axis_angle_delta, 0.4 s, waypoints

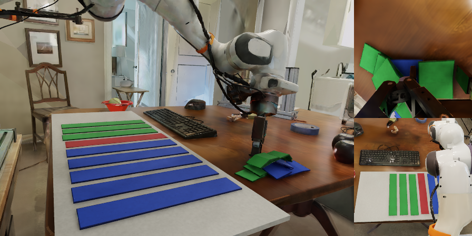R 692 -201 20, -26 -21 -94, 74 58 -34, 58. Camera 199 -654 249, 46 86 -22, 89 -46 5

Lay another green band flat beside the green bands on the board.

position: 0.0 0.0 0.0; gripper: 5.6
